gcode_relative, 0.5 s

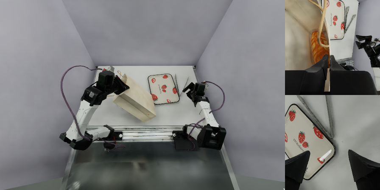R 313 -353 157, 72 -23 -66, -57 -74 -36, 87. L 233 138 374, 69 -42 -59, 10 -75 66, 3. Camera -172 46 972, 50 -1 -86, -1 -100 0

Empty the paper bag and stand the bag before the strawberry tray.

T2 G91 G1 X-9.3 Y3.4 Z-40.2 A-15.6 B11.2 C1.1 S0.0
